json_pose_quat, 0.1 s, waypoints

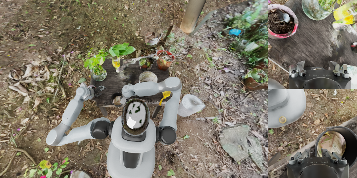R 338 127 87, 6 16 -98, 36 92 17, 33. L 391 323 184, 50 -30 -82, 59 -57 57, 71. Camera -169 3 1377, 46 3 -89, 11 -99 2
{"right": {"position": [0.338, 0.127, 0.087], "rotation": [0.015, 0.183, 0.979, 0.086], "gripper": 0.033}, "left": {"position": [0.391, 0.323, 0.184], "rotation": [0.249, 0.869, 0.392, 0.174], "gripper": 0.071}}

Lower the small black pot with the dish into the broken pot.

{"right": {"position": [0.340, 0.127, 0.082], "rotation": [0.015, 0.190, 0.978, 0.090], "gripper": 0.032}, "left": {"position": [0.391, 0.322, 0.183], "rotation": [0.248, 0.869, 0.391, 0.173], "gripper": 0.070}}
